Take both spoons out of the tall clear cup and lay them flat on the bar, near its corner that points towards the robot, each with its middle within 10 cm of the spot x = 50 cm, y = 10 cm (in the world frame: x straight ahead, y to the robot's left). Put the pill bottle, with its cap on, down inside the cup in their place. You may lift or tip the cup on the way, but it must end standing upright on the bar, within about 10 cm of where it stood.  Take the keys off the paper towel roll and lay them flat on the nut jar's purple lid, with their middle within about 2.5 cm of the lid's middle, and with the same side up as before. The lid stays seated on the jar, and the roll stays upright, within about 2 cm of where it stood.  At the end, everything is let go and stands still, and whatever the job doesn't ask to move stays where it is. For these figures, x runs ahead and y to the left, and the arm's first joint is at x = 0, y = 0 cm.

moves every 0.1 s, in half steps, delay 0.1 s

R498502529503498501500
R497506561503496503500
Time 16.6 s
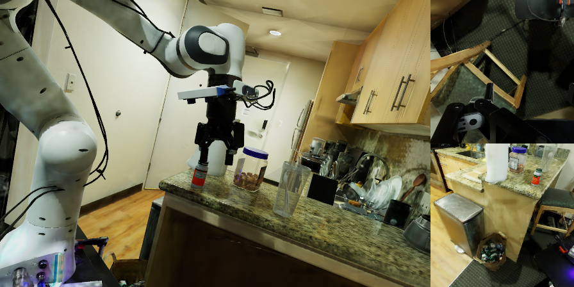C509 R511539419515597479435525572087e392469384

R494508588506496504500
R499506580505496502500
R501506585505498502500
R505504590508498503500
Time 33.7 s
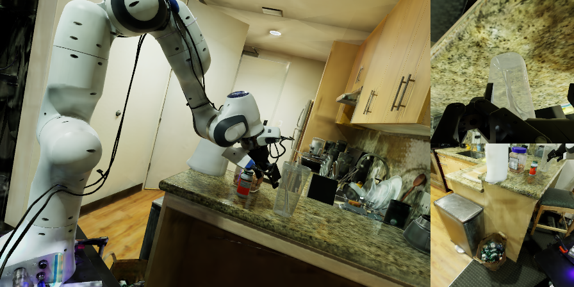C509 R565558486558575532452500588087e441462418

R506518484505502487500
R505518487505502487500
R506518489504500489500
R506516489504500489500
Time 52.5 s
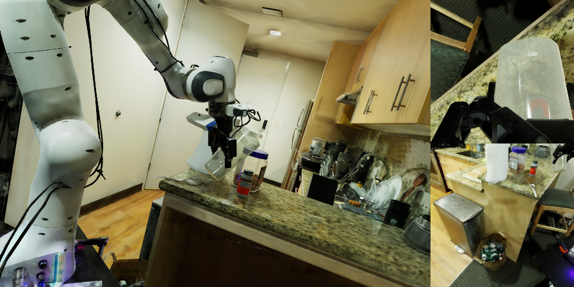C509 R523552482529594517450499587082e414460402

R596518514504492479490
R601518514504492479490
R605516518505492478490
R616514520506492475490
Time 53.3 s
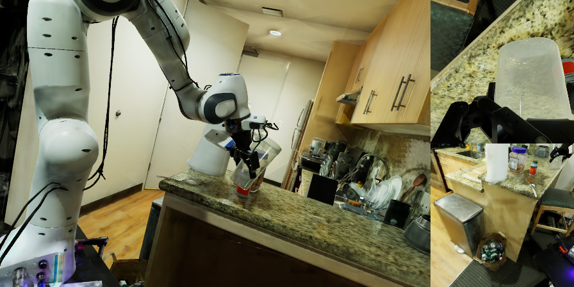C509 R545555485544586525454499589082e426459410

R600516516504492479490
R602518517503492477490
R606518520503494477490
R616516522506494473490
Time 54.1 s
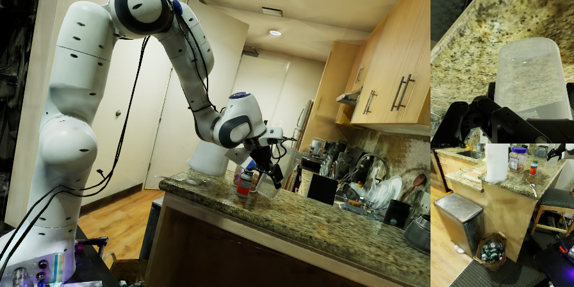C509 R571558487561573531457498590082e446463420

R589528528505494476490
R578538531505492476490
R566540534504492474490
R557538534504492474490
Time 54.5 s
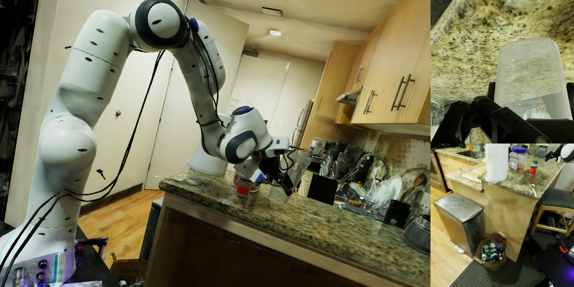C509 R582562489567566534457497590082e455468425

R550538532503492477490
R544532529500492480490
R538524527500492480490
R532516523499494483490
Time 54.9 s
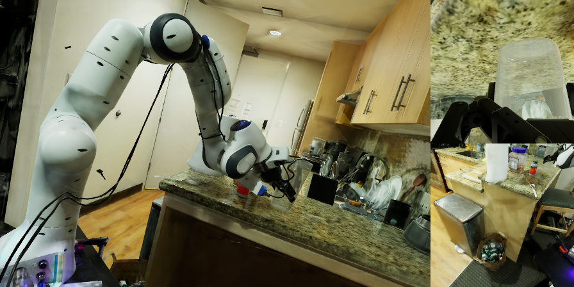C509 R586567491571560536456497590082e462472429

R525516517498494486490
R520518515495494489490
R515520513495494489490
R512518512495494489490
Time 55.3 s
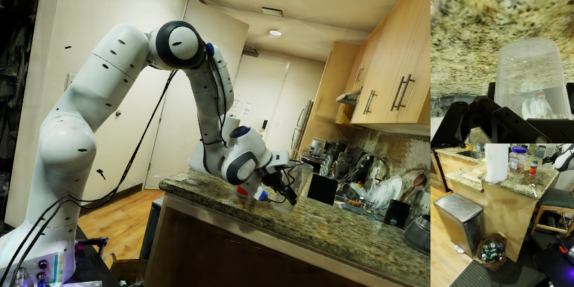C509 R588569492572558537457497590082e465474431

R512516512495494489490
R512512512493492490490
R510508513493492490490
R510504513493492490490
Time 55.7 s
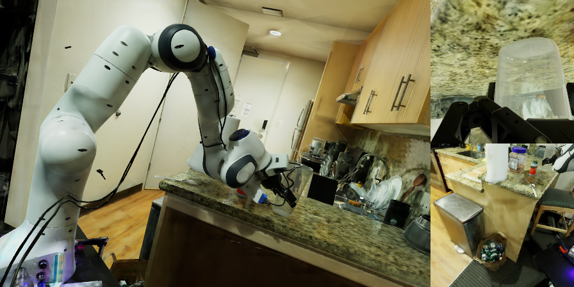C509 R588571492572558537457496590082e466475432

R510502513493492490490
R509504511493492490490
R509504511493492490490
R507506510494494492490
R506504508495496494490
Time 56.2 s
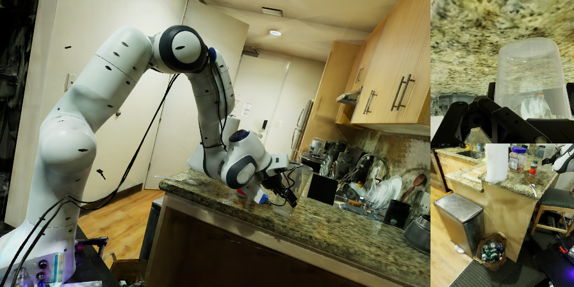C509 R589571493573557538455499589082e467476432

R504502505
hold
hold
R501496497
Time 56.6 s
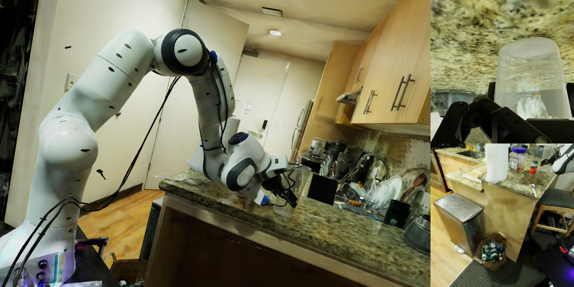C509 R590572494574556538453502588082e468477434

R498498496
hold
R496500500
R496500500
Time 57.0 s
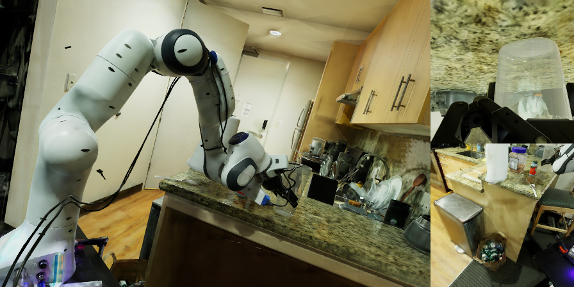C509 R590571494574556537454501589082e468477434

R496500500
R496500500
R497500497
R497500497
R497500497
R497500497
R497500497
R497500497
R497500497
R497502497
R497504499
R497502499500500500514
R499502498500500500505
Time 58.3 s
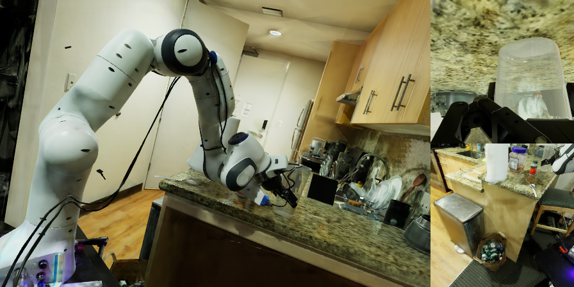C509 R589572494574556537454501589082e468477434

R500500500500500500505
hold
hold
hold
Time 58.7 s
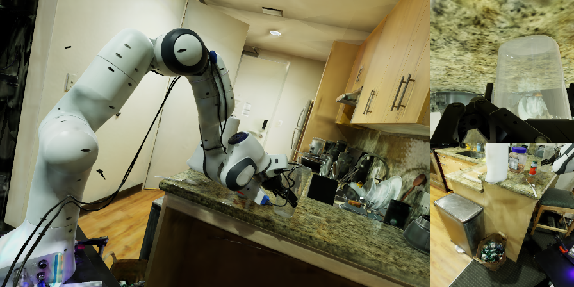C509 R589572494574556537454501589087e467477434

R500504500
R500504500
R500504500
R500504500
R475492487500500504500
R451478474497500508500
R439470468498498510500
R418444456491498519500
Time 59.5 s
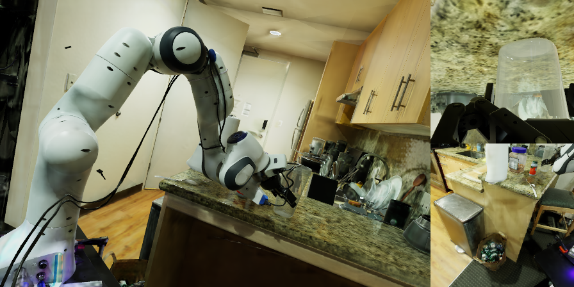C509 R586571492574557537454501589087e464474431

R402424448486498528500
R387402450482498539500
R378384454480500542500
R383396483474496545475
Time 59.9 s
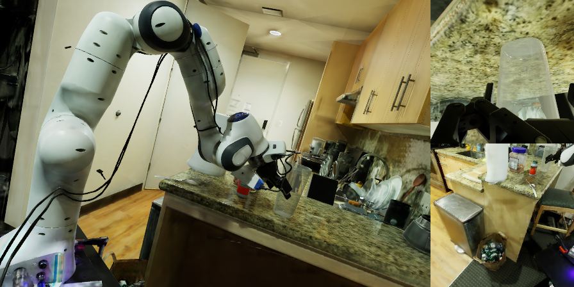C509 R576560486564570533454500589087e450466422

R392414514472490545475
R414446539471486544478
R443468559471486544488
R466486579472484541500
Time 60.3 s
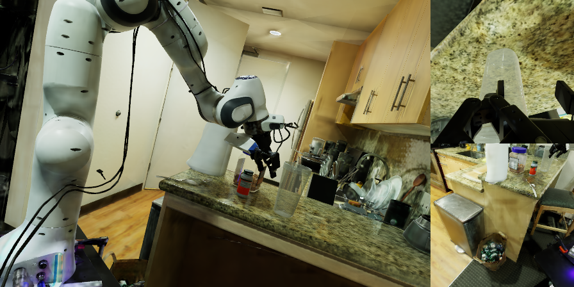C509 R561549488547584526450502586062e436461416

R479494593472484541500
R498500582479486531500
R505504583478488530500
R509506577480490529500
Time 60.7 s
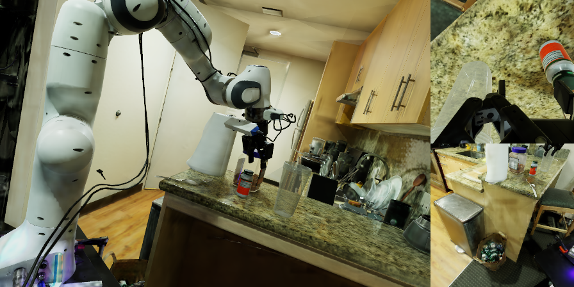C509 R553547499529594519442502582061e439462420

R509504573479490527500
R514500555484494518500
R517500547485494516500
R517500538486496513500
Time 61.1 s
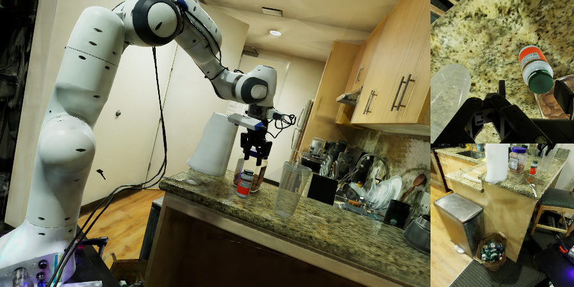C509 R550548509515598513437499578061e449465426

R517498534485496511500
R517496532487496510500
R519498527486498508500
R519498522488498508500
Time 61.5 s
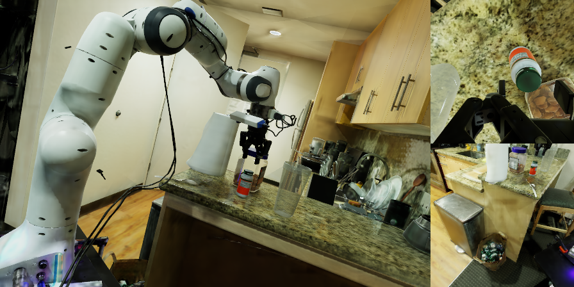C509 R549547513509599509435499576061e453468430

R520500520487498506500
R520500520489500505500
R519500518489500505500
R521498512490500502500
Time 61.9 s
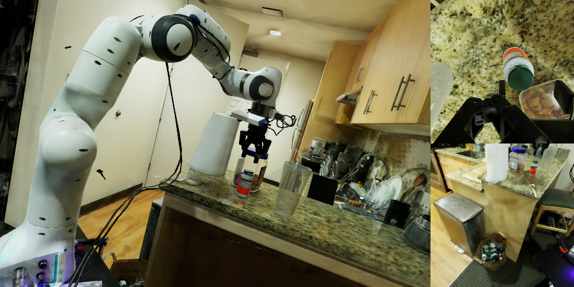C509 R548547517504600506433498575061e457471433

R522498505492502501500
R522498501493502499500
R522500499493504499500
R521500497493504499500
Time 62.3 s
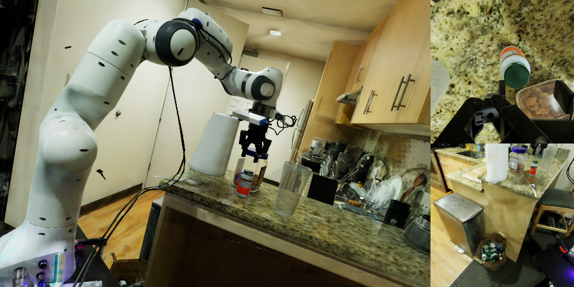C509 R548547518503600506433498574061e458472434

R520500495493504499500
R517500499495504498500
R512500501
R505500502
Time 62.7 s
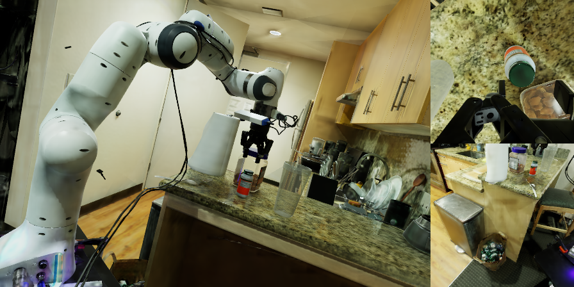C509 R550547518503600503433500574061e460473435

R503498501
hold
hold
hold
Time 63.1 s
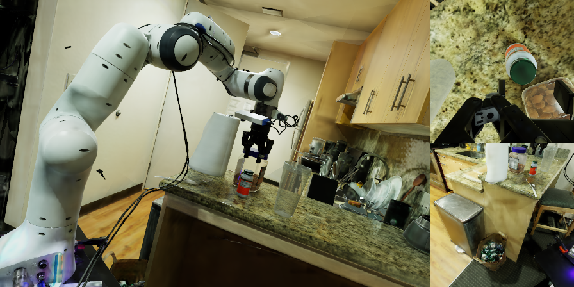C509 R551547518504600502434501575061e461474436

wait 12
R497518497
R497532497
R498540496
R503532501
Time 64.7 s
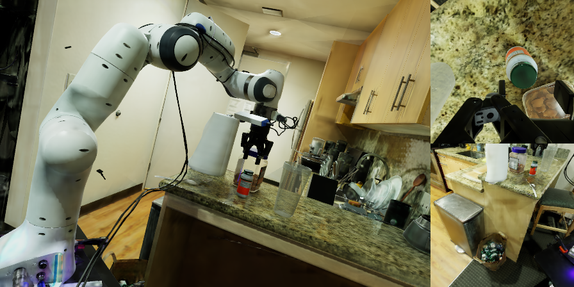C509 R550550517502600501434501575061e461474436

R506528504
R507524506505500496500
R509522505505500496500
R509522505505500496500
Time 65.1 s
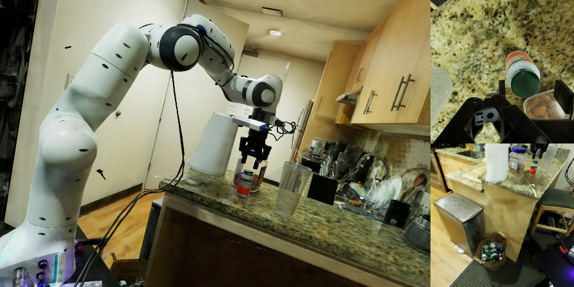C509 R550554517502600501434501575061e461474436

R509522505505500496500
R509520505505500496500
R507520506
R507514506
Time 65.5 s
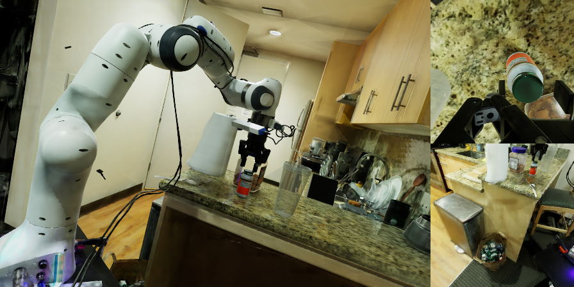C509 R550557516502600501434500575061e461474436

R507508506
R510502507
R510500507
R507500506
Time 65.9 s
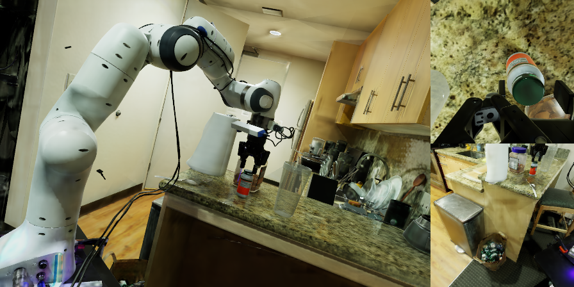C509 R550558517503600502434500575061e461474436

R503500503
hold
hold
hold
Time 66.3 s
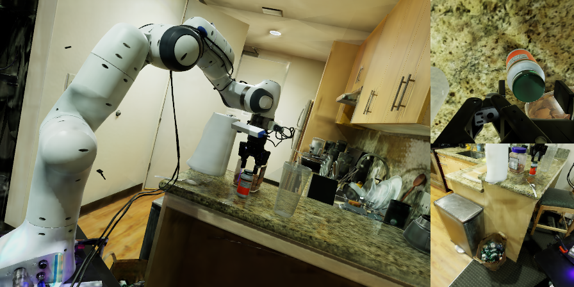C509 R551558517504600503434500575061e461474436

hold
R499498498500500500460
R499500498500500500460
R499500498500500500460
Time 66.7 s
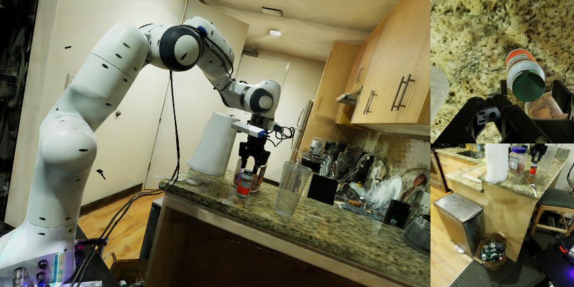C509 R551558517504600503434500575047e461474436

R499500498500500500460
R500500500500500500461
R500500500500500500461
R500500500500500500461
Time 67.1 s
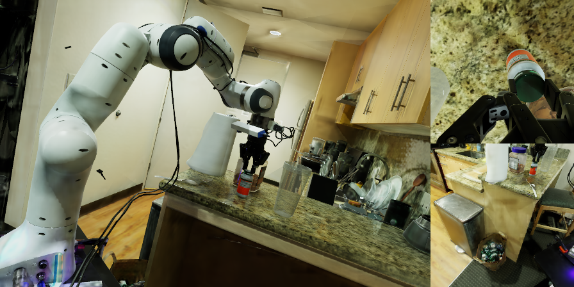C509 R551558517504600503434500575038e460473435

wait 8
R500454500
R504410498
R514368492503506497490
R519342485504512494490
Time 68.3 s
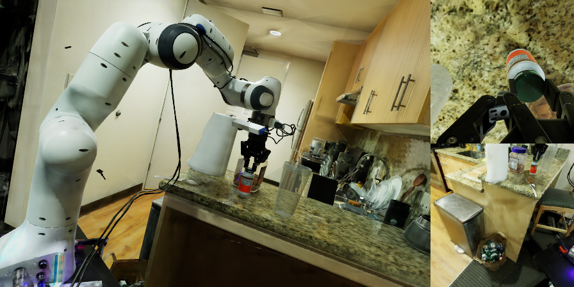C509 R551553517506600504435501576038e459473435

R527336477506518493490
R530342473506524493490
R535350471507526492490
R540356473507528492490
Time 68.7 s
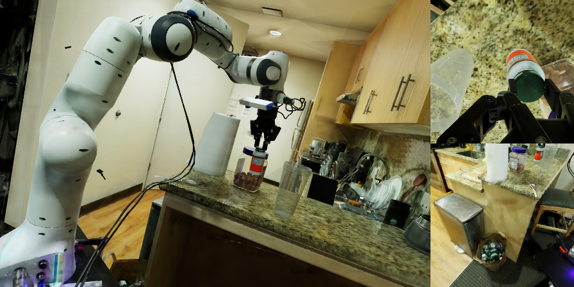C509 R556527513513599507441502581038e456470432

R555372462506526495490
R572384450506526495490
R584422442504518498490
R590458442503512501490
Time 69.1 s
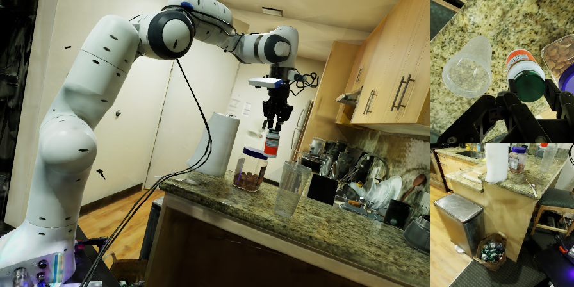C509 R563507505520597509451502587038e457470431

R589488449500508504490
R571504468501502506490
R563508474501500506490
R554506478501498506490
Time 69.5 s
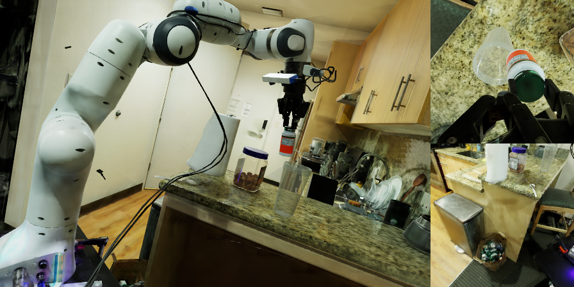C509 R573506498521597509454502589038e462472431

R547502479501498506490
R543500478
R537500481
R533502485
